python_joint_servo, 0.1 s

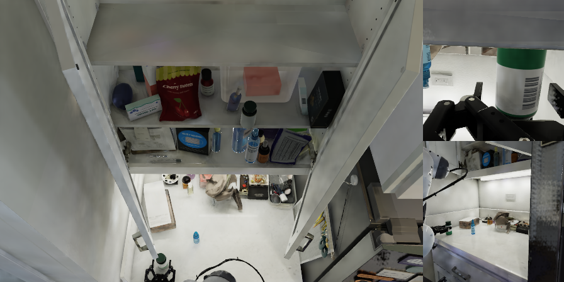R joints 11 25 51 -147 -117 78 154, 438 307 66, 99 -16 2, 16 99 -1, 77. Camera -41 146 1744, 56 -8 -83, -13 -99 1
arm.servo_j([0.196, 0.432, 0.884, -2.571, -2.043, 1.361, 2.695])
arm.gripper.move(0.077)

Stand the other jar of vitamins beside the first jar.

arm.servo_j([0.199, 0.432, 0.881, -2.566, -2.047, 1.352, 2.697])
arm.gripper.move(0.076)
